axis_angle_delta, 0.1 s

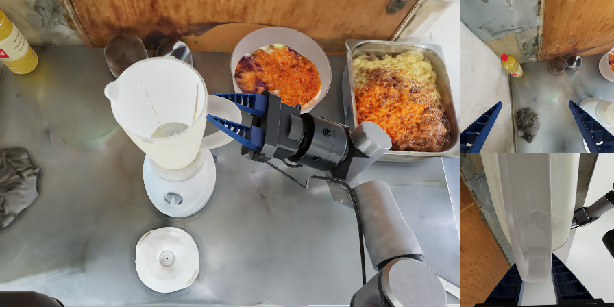R 406 -215 398, 14 92 37, -99 14 2, 31. L 537 219 506, 57 -8 -82, -14 -99 0, 101. Camera 156 -211 873, 35 -5 -94, -1 -100 5

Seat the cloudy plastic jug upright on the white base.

right position: -0.2 0.1 -0.6; rotation: 0.09 -0.50 0.86 0.3; gripper: 0.0
